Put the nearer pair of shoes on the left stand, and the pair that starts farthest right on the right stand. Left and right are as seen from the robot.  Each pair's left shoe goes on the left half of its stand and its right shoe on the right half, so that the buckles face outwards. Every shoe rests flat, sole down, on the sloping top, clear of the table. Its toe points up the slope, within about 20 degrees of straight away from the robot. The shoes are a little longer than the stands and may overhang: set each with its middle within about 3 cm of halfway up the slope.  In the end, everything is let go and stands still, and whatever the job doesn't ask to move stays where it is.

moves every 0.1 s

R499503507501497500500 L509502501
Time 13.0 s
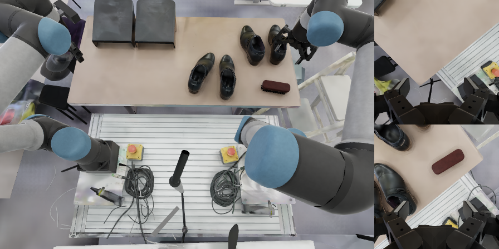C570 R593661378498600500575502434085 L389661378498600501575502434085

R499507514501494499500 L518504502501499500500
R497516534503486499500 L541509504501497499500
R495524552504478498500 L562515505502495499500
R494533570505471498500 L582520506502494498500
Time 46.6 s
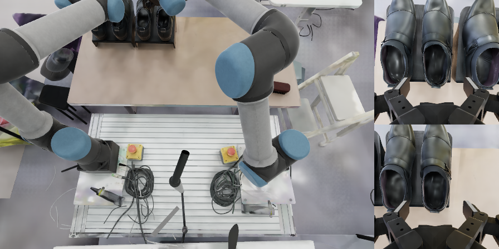C570 R468673450501594535600499501085 L411673451500594534600499502084

R499476494 L501477496
R499484496 L501484498
R499488497 L501489499
R499491498 L501492500
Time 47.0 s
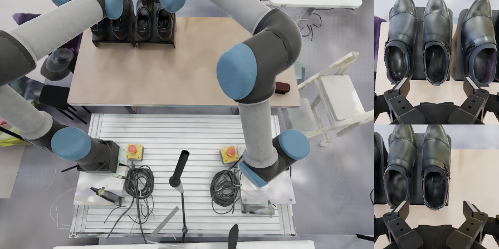C570 R468670449501594535600499501085 L411670450500594534600499502084

R499492499 L501493500
R499493499 L501495500
R499494499 L501496500
R499496499 L500498500
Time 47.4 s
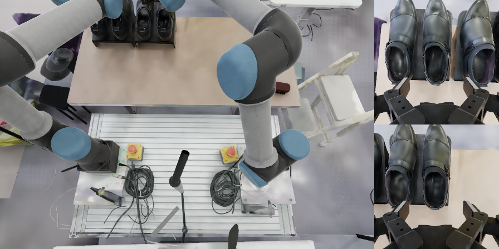C570 R468668449501593536600499501085 L411668450500594535600499502084

R499498499
hold
hold
hold
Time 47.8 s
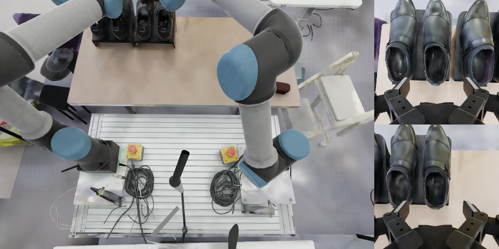C570 R468667449501593536600499501085 L411668450500594535600499502084

hold
hold
hold
hold
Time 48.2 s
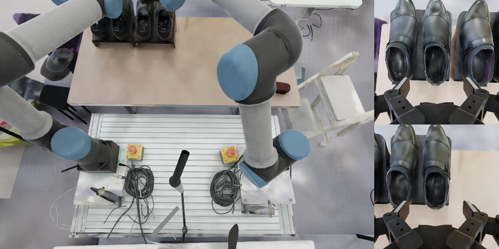C570 R468667449501593536600499501085 L411668450500594535600499502084

hold
hold
hold
hold
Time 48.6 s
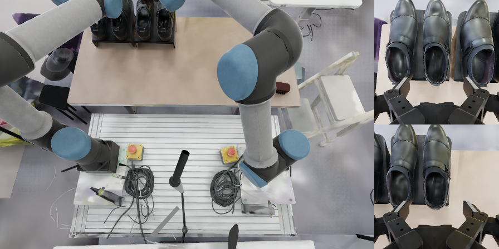C570 R468667449501593536600499501085 L411668450500594535600499502084

hold
hold
hold
hold
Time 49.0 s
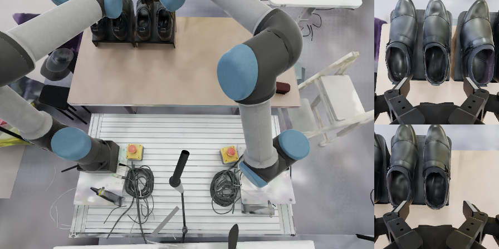C570 R468667449501593536600499501085 L411668450500594535600499502084

done
